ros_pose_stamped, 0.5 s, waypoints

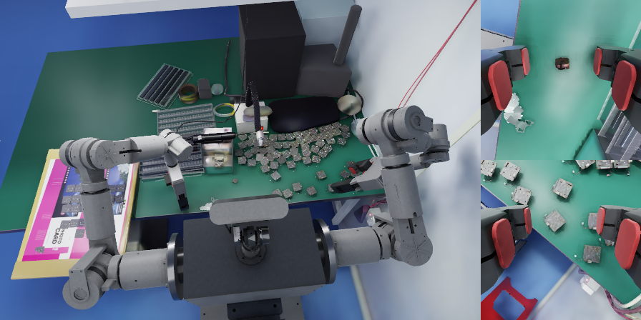R 368 -462 110, 33 27 -90, 63 -78 -1, 106. L 407 280 23, -3 9 -100, 97 23 -1, 106. Camera -160 24 1284, 50 -3 -87, -10 -99 -2
right_pose: {position: {x: 0.3681, y: -0.4621, z: 0.1099}, orientation: {x: -0.920, y: -0.325, z: -0.205, w: 0.076}}
right_gripper: {position: 0.1060}
left_pose: {position: {x: 0.4066, y: 0.2802, z: 0.0231}, orientation: {x: -0.619, y: -0.784, z: -0.027, w: 0.041}}
left_gripper: {position: 0.1060}

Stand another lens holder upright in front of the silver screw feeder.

right_pose: {position: {x: 0.3682, y: -0.4624, z: 0.1098}, orientation: {x: -0.920, y: -0.325, z: -0.205, w: 0.076}}
right_gripper: {position: 0.1057}
left_pose: {position: {x: 0.4069, y: 0.2805, z: 0.0175}, orientation: {x: -0.620, y: -0.783, z: -0.027, w: 0.043}}
left_gripper: {position: 0.1057}
